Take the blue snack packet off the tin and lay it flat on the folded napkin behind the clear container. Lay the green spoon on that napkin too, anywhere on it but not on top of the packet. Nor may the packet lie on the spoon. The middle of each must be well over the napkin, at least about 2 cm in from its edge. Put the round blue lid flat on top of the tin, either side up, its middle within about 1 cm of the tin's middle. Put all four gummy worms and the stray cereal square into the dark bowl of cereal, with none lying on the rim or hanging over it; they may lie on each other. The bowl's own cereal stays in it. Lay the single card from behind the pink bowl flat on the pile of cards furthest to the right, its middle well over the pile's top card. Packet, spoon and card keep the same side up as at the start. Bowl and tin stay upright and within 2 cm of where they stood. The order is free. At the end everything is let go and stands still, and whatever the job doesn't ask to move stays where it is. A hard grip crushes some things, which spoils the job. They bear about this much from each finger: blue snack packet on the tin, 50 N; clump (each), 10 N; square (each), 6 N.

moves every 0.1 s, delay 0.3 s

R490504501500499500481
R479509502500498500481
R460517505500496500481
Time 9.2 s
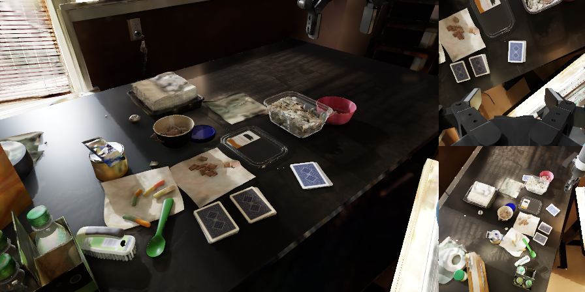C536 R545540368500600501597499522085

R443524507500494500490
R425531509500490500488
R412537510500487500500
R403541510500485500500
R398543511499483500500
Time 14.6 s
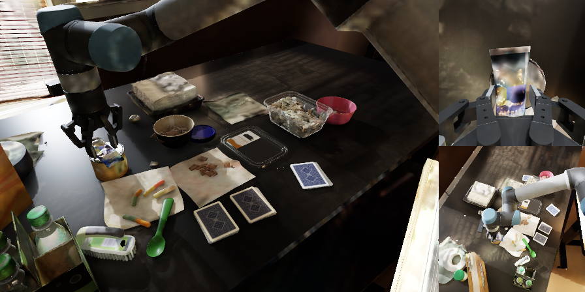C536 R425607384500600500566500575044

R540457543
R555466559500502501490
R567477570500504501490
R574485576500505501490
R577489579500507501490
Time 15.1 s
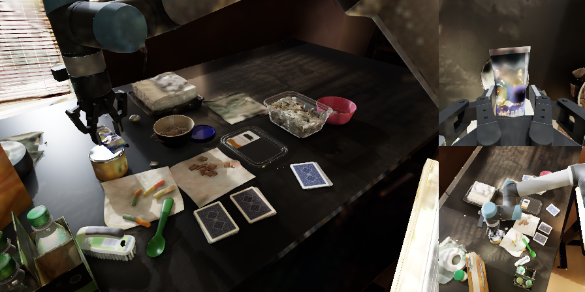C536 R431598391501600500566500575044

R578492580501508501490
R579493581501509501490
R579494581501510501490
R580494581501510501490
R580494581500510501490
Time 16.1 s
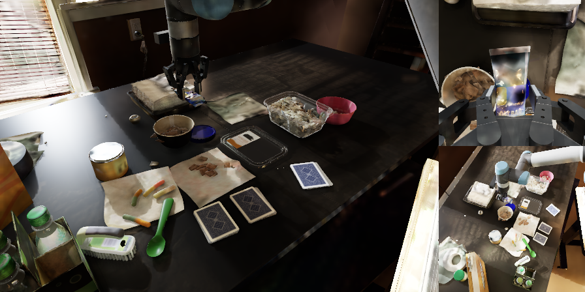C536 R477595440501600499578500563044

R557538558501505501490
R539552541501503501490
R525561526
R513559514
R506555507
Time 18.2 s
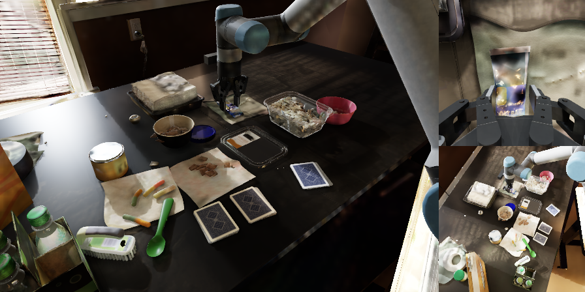C536 R501621465500600500583500556044

R481421477500507500500
R466432457501514500500
R453447439501520500500
R444464426501526500500
R439478417501531500500
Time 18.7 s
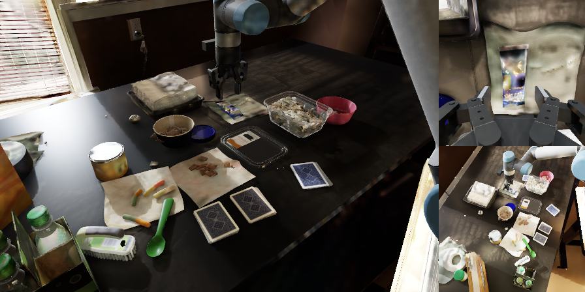C536 R499605461500600499585500553060

R436486412501534500471
R435491410501536500471
R435493409501536500471
R435494409501536500490
R435495410501533500479
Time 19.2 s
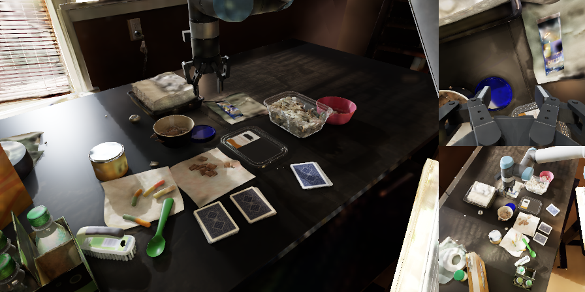C536 R482598438500600499597500526060

R436495411501530501493
R440497416501523501500
R443500422501516501500
R452509435500510501500
R460518447500505500500
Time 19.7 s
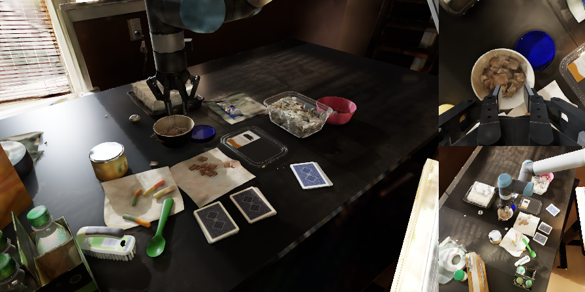C536 R463598410501600500600499491031

R472523464
R482526478
R489520488
R494513495
R497507498
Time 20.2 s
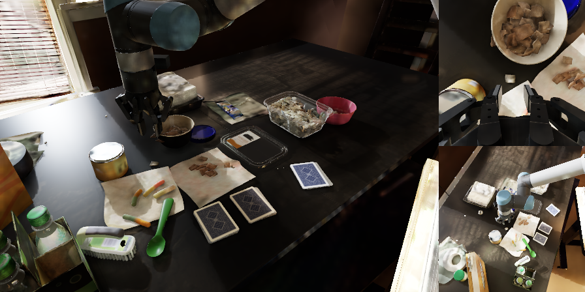C536 R451602393501600499599499483031

R499503499
hold
hold
hold
hold
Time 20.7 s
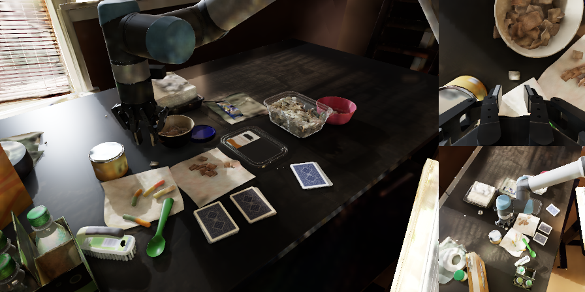C536 R449606392500600500599500483031

R502508502500502500500
R503517504500503500500
R504530505500505500500
R504539506500506500500
R504542506500505500500
R503541505500503500500
R502534504
R502527503
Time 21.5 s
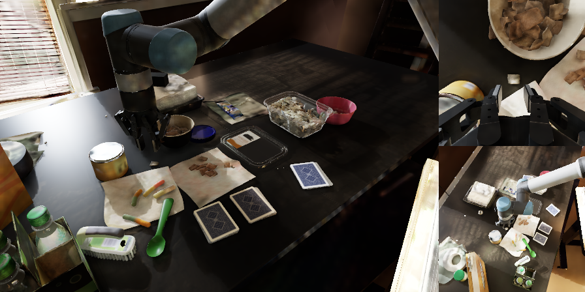C536 R450613393500600500598500480031

R501520502
R501514502
R501509502
R501506502
R501503502
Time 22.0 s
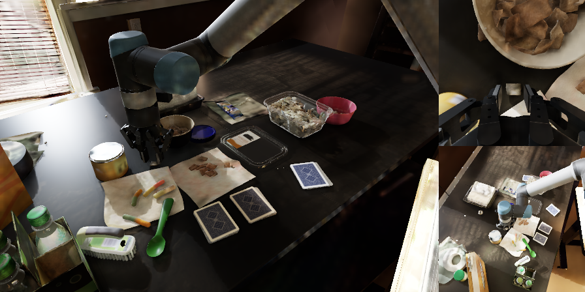C536 R450622393500600500598500478031

R501502502
R501501502
hold
hold
hold
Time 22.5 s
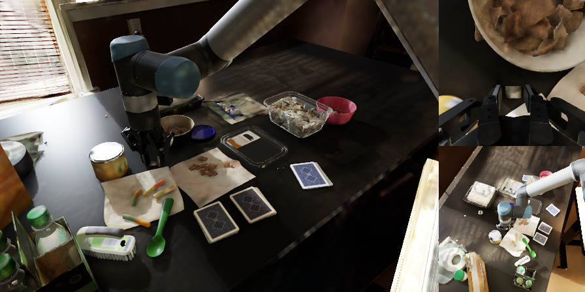C536 R450623393500600500598500478031

R501498501
R501496501
R501496501500500500489
R501496501500500500489
R501497501500500500489
R500497500
R500490500500500500494
R501484500
R500469500
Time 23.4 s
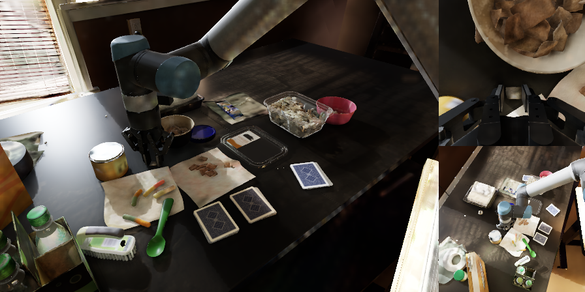C536 R450623394500600500598500478020

R499455500
R499441501
R498430501
R506439517
R514451533501498501500
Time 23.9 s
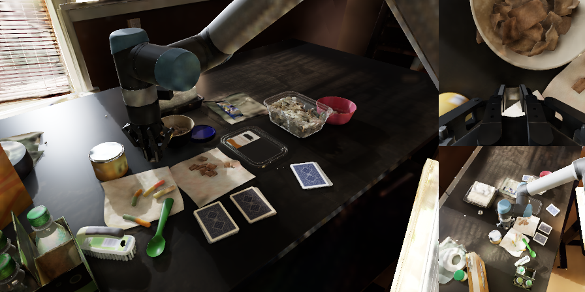C536 R451617393501600499598499478020

R521466548501495501500
R526478558501493501500
R526492558501491501500
R525502555501491501500
R519513542501492501500
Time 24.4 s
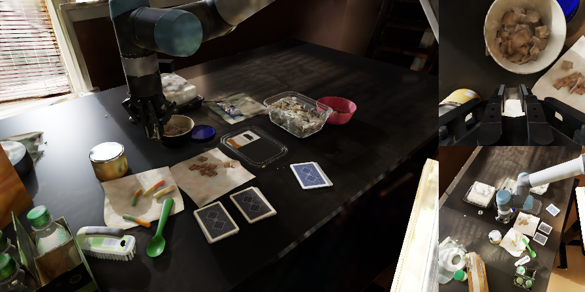C536 R455603401501600499598499480020

R513523530501494501500
R507524518500496501500
R503524510
R501518505
R500512502
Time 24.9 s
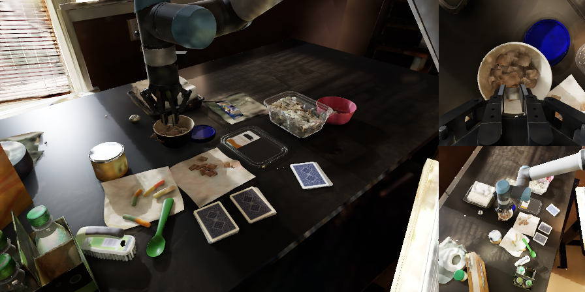C536 R461606415500600500599500488020

R499507500
R499503500
hold
hold
hold
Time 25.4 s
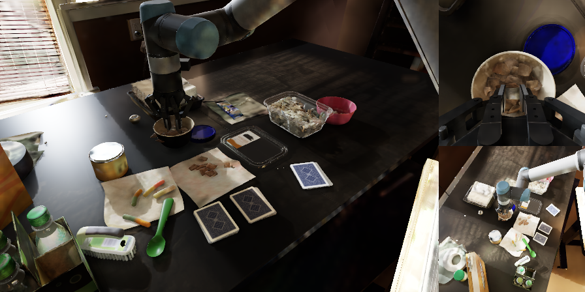C536 R462610416500600500599500489020

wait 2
R499491499500500500512
R499483499501500500512
R496473485501500500512
R491463471501499500512
R484466447501498500506
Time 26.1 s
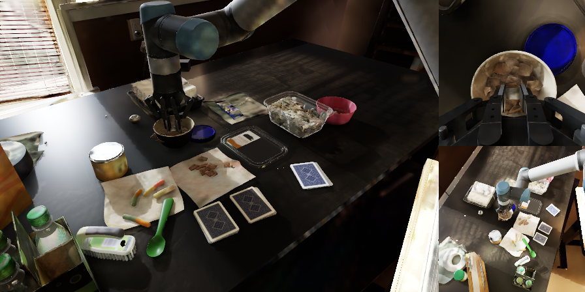C536 R462610416500600499599500489020

R479472426500496500500
R475481409500495500490
R472488399500494500490
R471492394500493500490
R471494392501493500490
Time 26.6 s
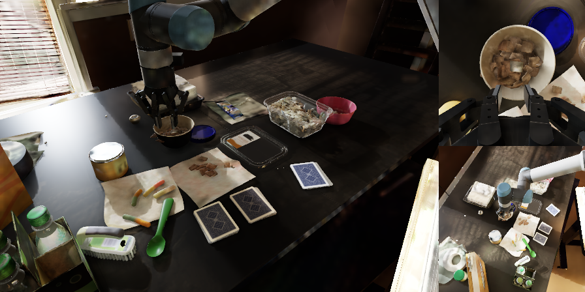C536 R458603403500600500600500491032

R473497397501494501494
R474500403501495501500
R479509419500496501500
R483518434
R488523455
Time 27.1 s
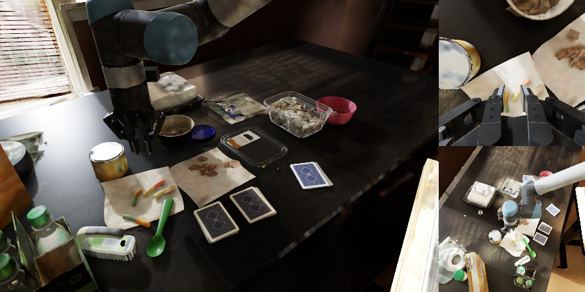C536 R449602372500600500600500498022

R493528471
R496522483
R498516491
R500509495
R500505497
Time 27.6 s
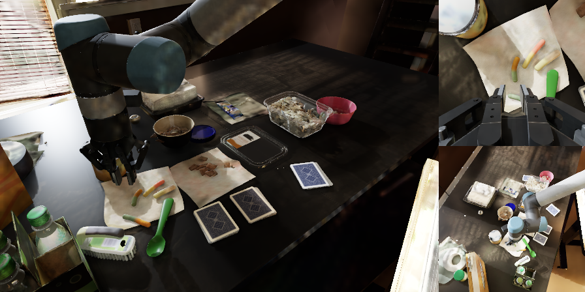C536 R445608356500600500600500500021

R501503498
R500502498
R500501498
hold
hold
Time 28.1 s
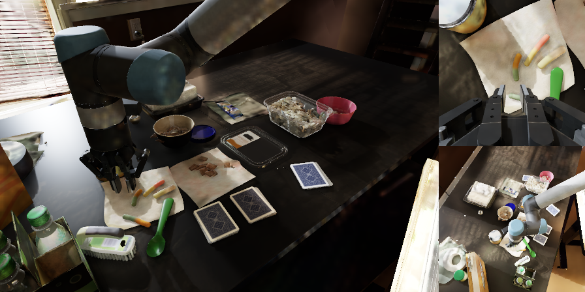C536 R445610355500600500600500500021

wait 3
R502509505501498500500
R504519508501497500500
R504528510501497500500
R504534510500497500500
R503532508
R502528506
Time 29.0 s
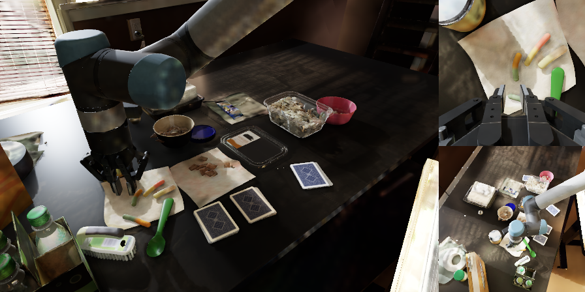C536 R446613355500600500600500502021

R501520504
R501512503
R501507503
R501503503
R500502502500500500479
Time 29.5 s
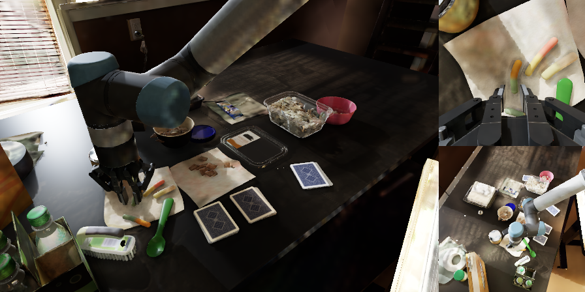C536 R446621357500600500600500504021

R500501502500500500479
R500500502500500500479
hold
R500488501500500500487
R500477501500500500488
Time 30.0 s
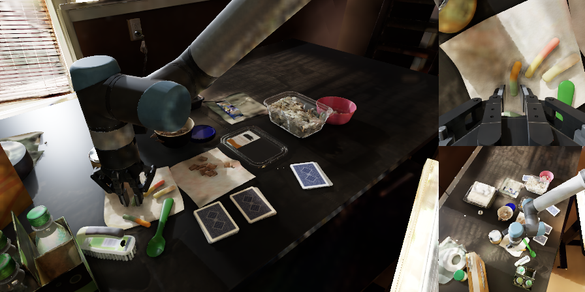C536 R446622357500600500600500504014

R500457502500500500488
R499438505501500500488
R502432526501508500490
R506431547501516501490
R511447571501528501490
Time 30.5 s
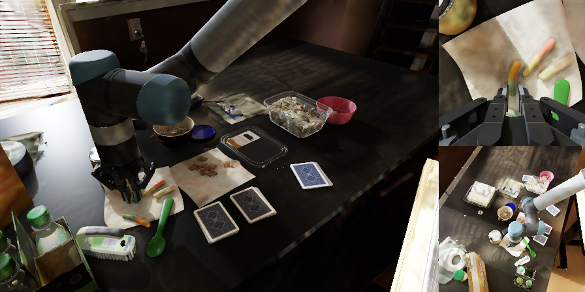C536 R447617358501600500600499504012

R514463588501538501490
R516476599501545501490
R517485605500549501490
R517490602500546500490
R517494599500541500490
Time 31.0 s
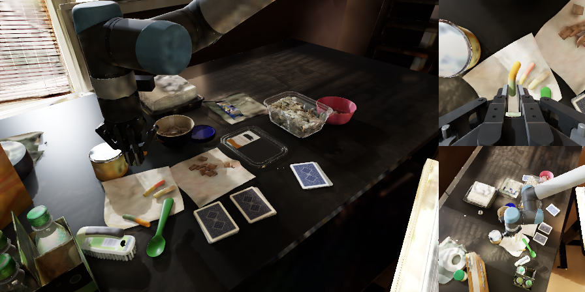C536 R449602375501600500598500479012

R515500588500531500490
R513505579500522500490
R510514561500513500490
R508522546500508500490
R505524529500504500490
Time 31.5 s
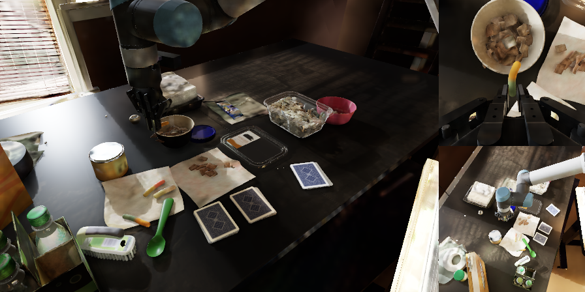C536 R454600405500600500581500441012

R502523517
R500517509
R499510505
R499505502
R499502501
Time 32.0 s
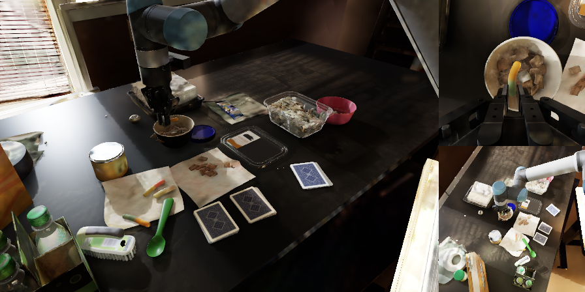C536 R456607416501600500577499436012

hold
hold
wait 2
R499491499500500500514
R500483498500500500509
R501476481500501500509
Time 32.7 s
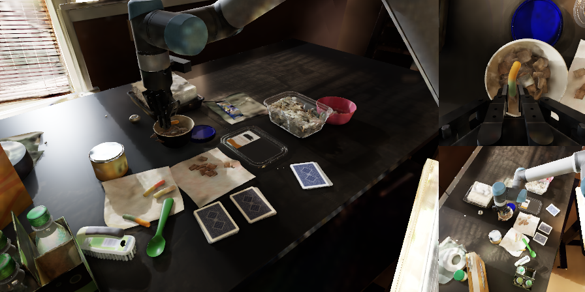C536 R456609416500600500577500436012

R503471464501503500509
R506474439501507500508
R509480418501511500500
R511487403500515500500
R512491395500517501500
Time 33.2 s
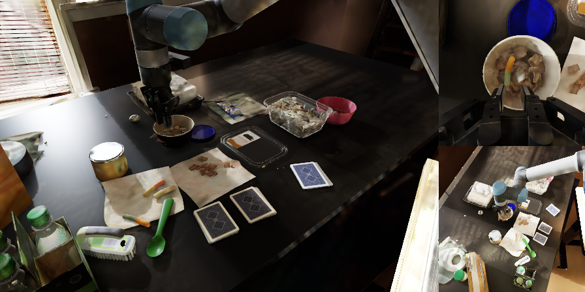C536 R457604411501600500576499435021

R512497397500517501500
R512501401500516501500
R510510417501512500500
R509519431501509500500
R506524453501506500500
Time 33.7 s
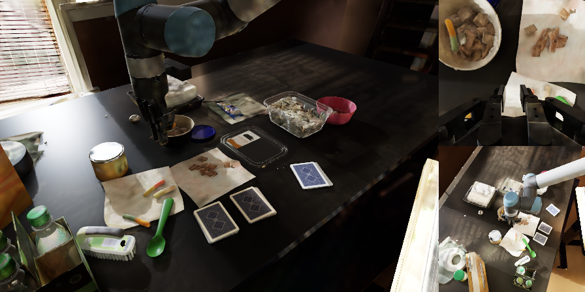C536 R460602383500600500564500424021

R504527470500504500500
R503520483
R502514491
R502509494
R501505496
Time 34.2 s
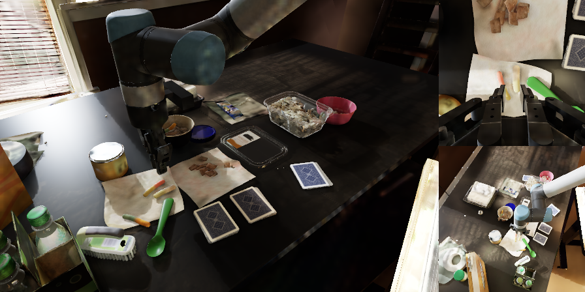C536 R462608367500600500558500419021

R501503497
R501502497
R501501498
hold
hold
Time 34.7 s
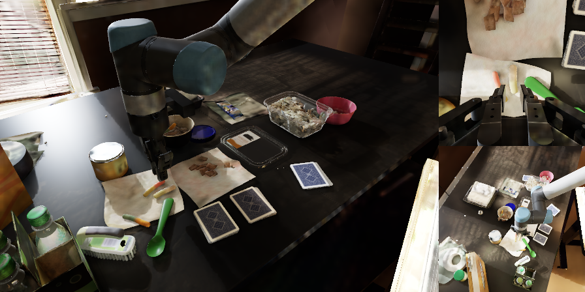C536 R462610366500600500558500418021

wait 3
R504509503
R507518506
R508528507
R509534508
R507532507
R505529505
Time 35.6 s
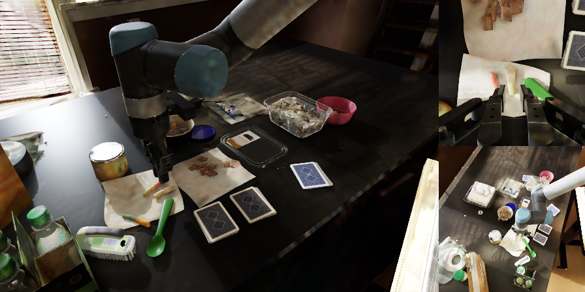C536 R463613366500600500558500418021

R503520504
R501513503
R501507502
R500504502
R500502502500500500479
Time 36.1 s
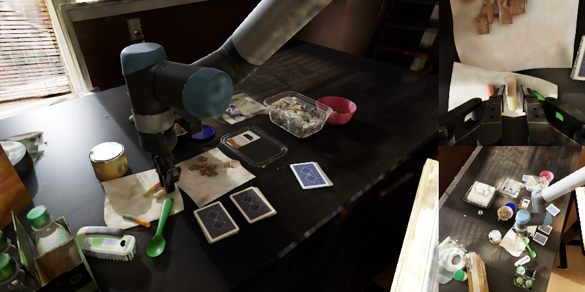C536 R465621367500600500558500418021

R500501502500500500479
R500501502501500500479
hold
R500488501501500500486
R500477501500500500487
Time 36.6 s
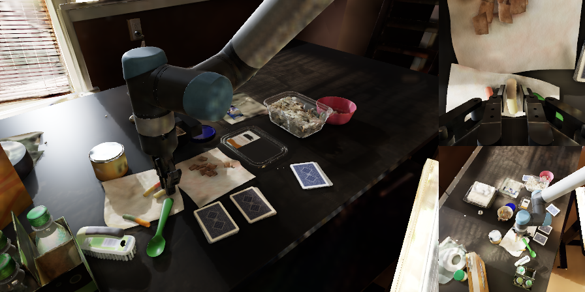C536 R465622367501600500558500418018

R501456502500499500487
R500437505500499501487
R501432528500495501490
R503433550500491501490
R504449574500486501490
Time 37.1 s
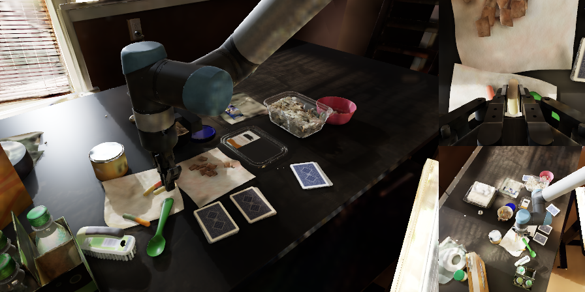C536 R465616368501600500558500418014

R506464591500482501490
R506478597500482501490
R507487598500482501490
R507496590500486500490
R506503582500489500490
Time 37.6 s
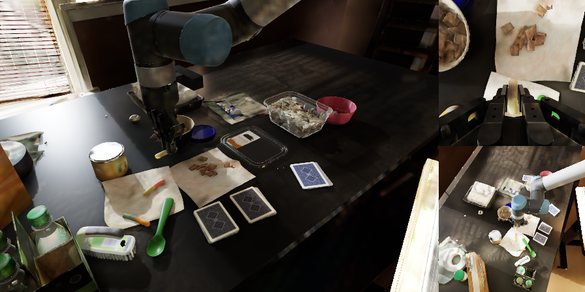C536 R466601386500600500568500426014

R505513564500493500490
R504521549500496500490
R502523532
R501523519
R500516510
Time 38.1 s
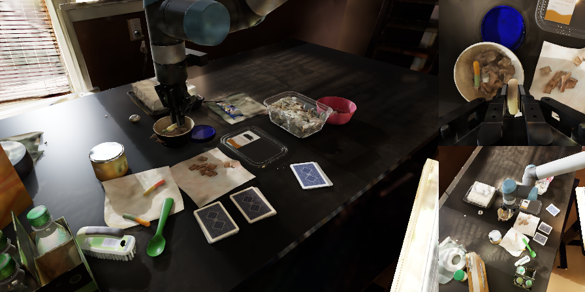C536 R468603411500600500576500435014

R499510505
R499505503
R499502501
hold
hold
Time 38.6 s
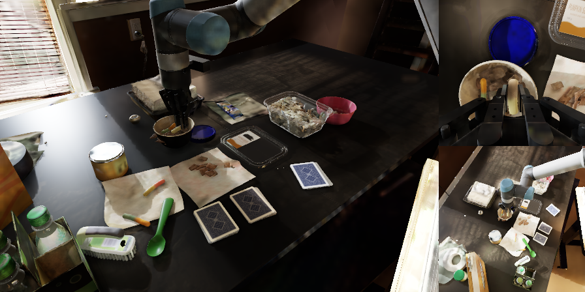C536 R468608415500600500577500436014

hold
hold
R499491499500500500514
R499483498500500500508
R494476482500500500508
R489471466501499500508
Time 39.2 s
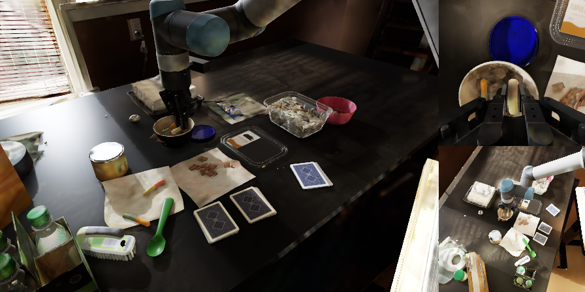C536 R468609415500600500577500436014

R482474442501498500507
R477480422
R473487407500497500500
R471492399500496500500
R472497401500496500500
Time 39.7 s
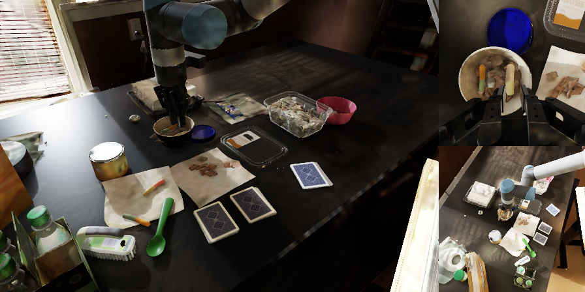C536 R465603407500600500577500436021

R474501405500496501500
R478510420500497501500
R483519434
R488524454
R493528470
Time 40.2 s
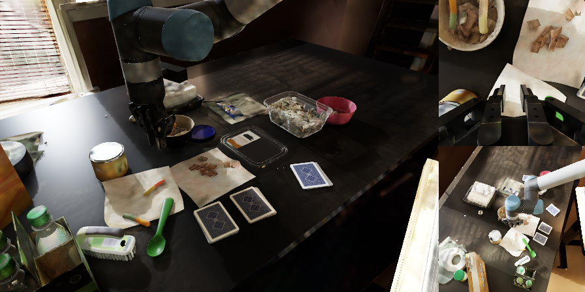C536 R457602378501600500580500439021

R497523482
R499517490
R500510494
R501506496
R501503497
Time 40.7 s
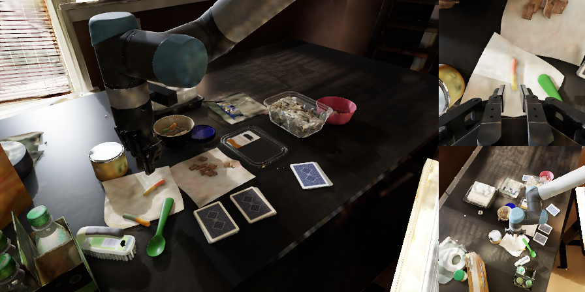C536 R454608368500600501580501440021

R501502497
R501502497
R501501498
hold
hold
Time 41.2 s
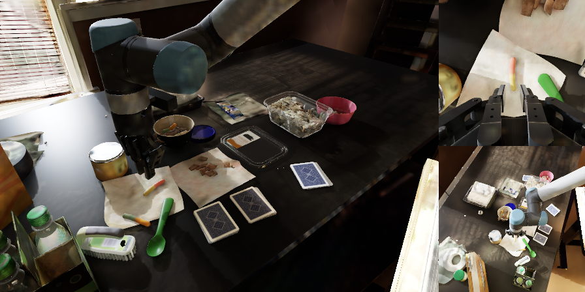C536 R454610367500600500580501440021

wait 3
R501509504
R503519508
R503528509
R504535510
R503532508
R502529506
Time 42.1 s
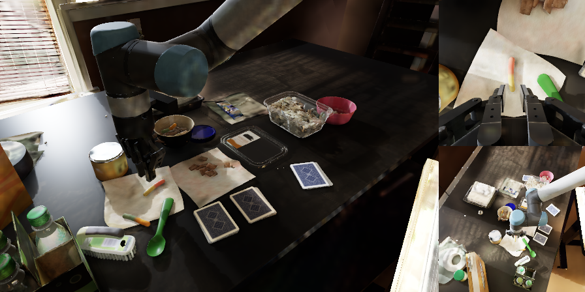C536 R454613367500600500580500440021

R501520504
R501513503
R501507502
R501504502
R501502502500500500479
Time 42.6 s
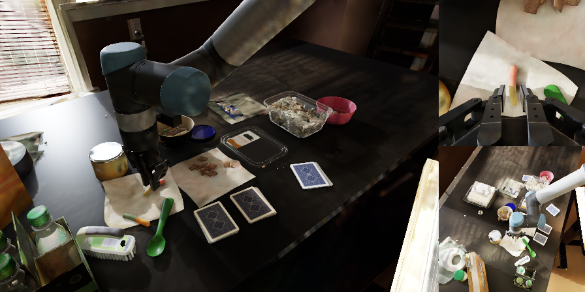C536 R455621369500600500580500440021

R501501502500500500479
R501501502500500500479
hold
R500489501500500500487
R500478500500500499489
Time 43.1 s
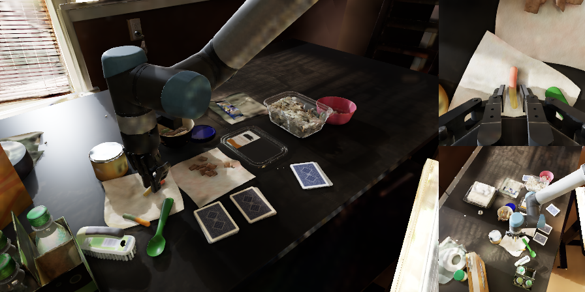C536 R455622369500600500580500440014

R500456502500500499489
R500437505500500500489
R502431528
R504432551501502501490
R507448575501503501490
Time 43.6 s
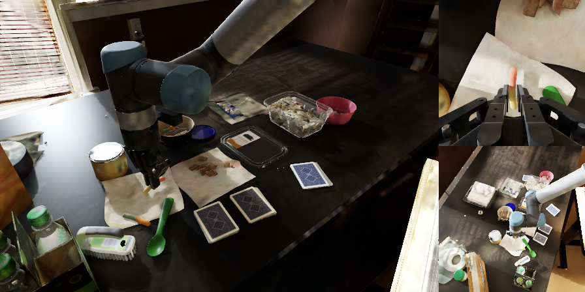C536 R455617369501600500580499440011

R510464591501504501490
R511477597501504501490
R512486598501504501490
R511495590500503500490
R510502582
